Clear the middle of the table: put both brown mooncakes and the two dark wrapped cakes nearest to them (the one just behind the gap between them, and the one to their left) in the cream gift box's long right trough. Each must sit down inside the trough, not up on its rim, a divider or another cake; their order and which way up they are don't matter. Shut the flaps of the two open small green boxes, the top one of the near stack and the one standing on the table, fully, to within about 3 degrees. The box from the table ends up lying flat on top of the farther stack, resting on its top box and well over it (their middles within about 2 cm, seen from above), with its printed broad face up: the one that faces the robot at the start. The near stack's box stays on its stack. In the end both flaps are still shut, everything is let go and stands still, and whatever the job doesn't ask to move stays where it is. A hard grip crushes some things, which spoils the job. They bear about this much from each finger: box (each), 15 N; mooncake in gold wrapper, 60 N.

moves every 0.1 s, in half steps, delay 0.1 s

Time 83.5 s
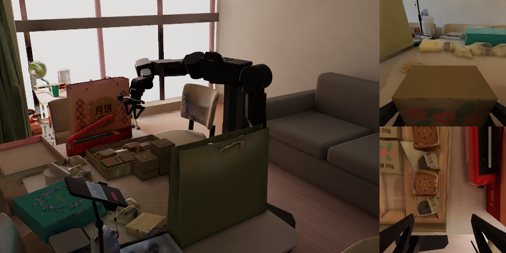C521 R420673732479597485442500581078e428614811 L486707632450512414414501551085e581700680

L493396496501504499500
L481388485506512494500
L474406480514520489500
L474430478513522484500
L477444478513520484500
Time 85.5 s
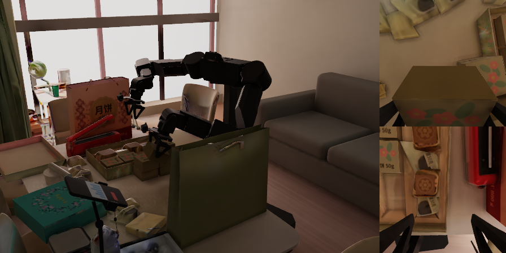C521 R420673732479597485442500581078e428614810 L456678630465593490461495592085e546655626

L459482524515488465500e405352480
L452482543507488465500
L442470553505486469500
L444480565511484469500
L448488556505482469500e392396576
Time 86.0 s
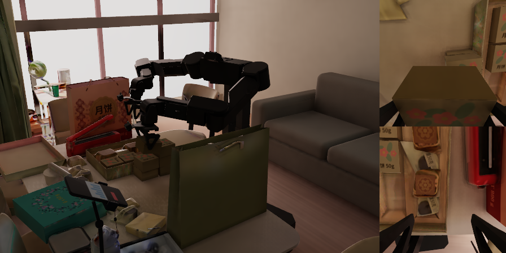C521 R420673732479597485442500581078e428614810 L446674642494600504447494585085e525625625

L468524541503486477500
L482556524496490484500
L506582520504494490500
L514582511503496494500
L511554511e496508507
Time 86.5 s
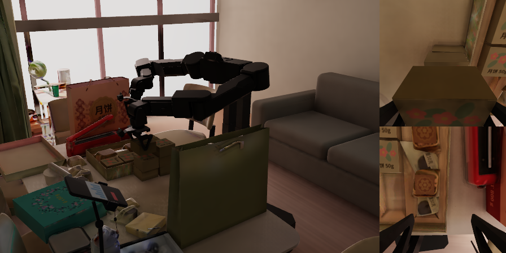C521 R420673732479597485442500581078e428614811 L442685649506600506441499580085e511619635

L507534507e493490507
L504510493493502499500
hold
L497496503
L496496504
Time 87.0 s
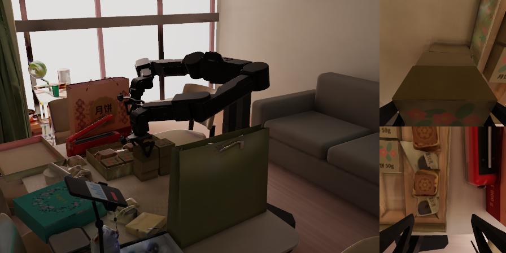C521 R420673732479597485442500581078e428614811 L444690650507600506440500580086e511620636

L497496503
L497496503
L497496503
L497498503
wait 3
L500498500500500500515
L500498500500500500515
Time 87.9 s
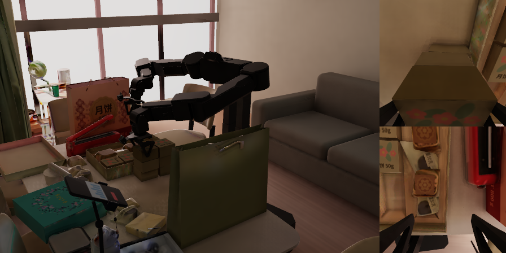C521 R420673732479597485442500581078e428614811 L443690650507600506441500581090e511619636

L500498500500500500510
Le497486500
L500486500e497474500
L500474494
L500452500
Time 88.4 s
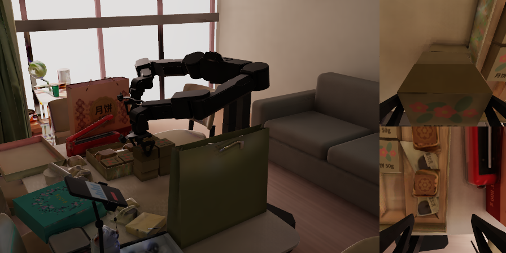C521 R420673732479597485442500581078e428614811 L443687649506600505440500580099e510615636

L506440503
L504430493e508430491
L505432480e510424493
L508444460
L514458466
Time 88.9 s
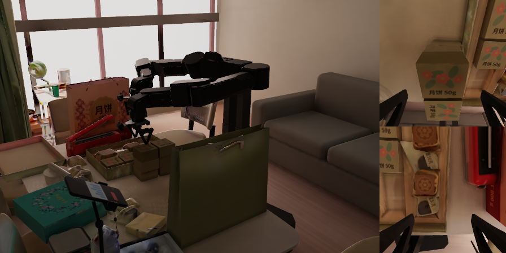C521 R420673732479597485442500581078e428614811 L442670648506600505441499581099e510603636

L514476477
L513486484e508464497
L510492490e506470500
L507494482
L507506496
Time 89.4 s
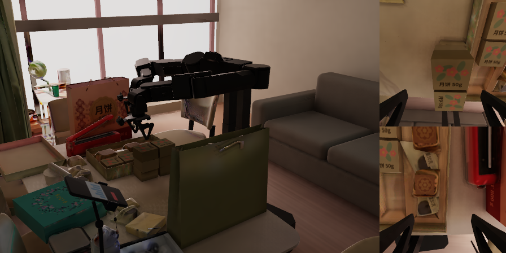C521 R420673732479597485442500581078e428614811 L443665644507600505441500581099e512596636

L507508499
L507508499
L507506499
L507506499
L504506501
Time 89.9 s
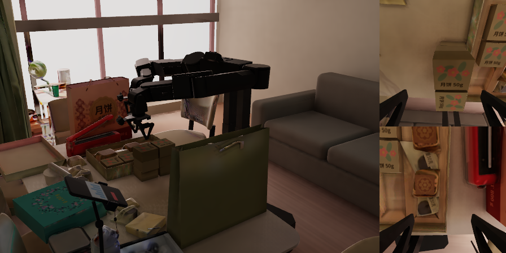C521 R420673732479597485442500581078e428614811 L443666644507600505441500581099e512595636

L503504503
hold
hold
hold
hold
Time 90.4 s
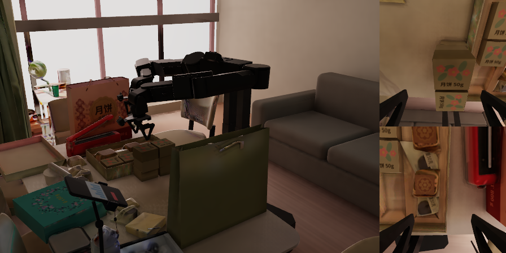C521 R420673732479597485442500581078e428614811 L444666644507600505441500581099e512596635

hold
hold
hold
hold
hold
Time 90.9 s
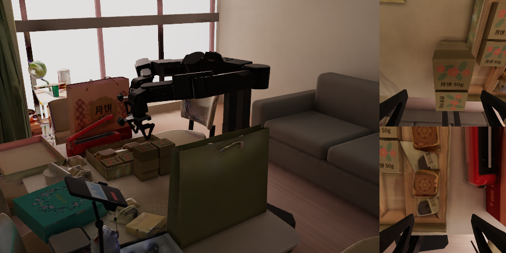C521 R420673732479597485442500581078e428614811 L444666644507600506441500581099e512596635

hold
hold
hold
hold
hold
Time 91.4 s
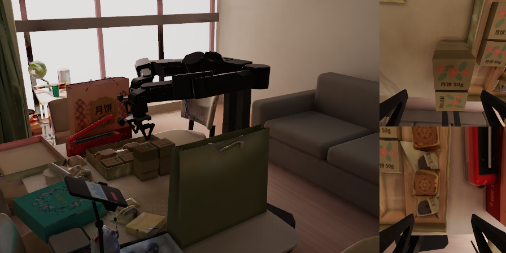C521 R420673732479597485442500581078e428614811 L444666644507600506441500581099e512596635

done
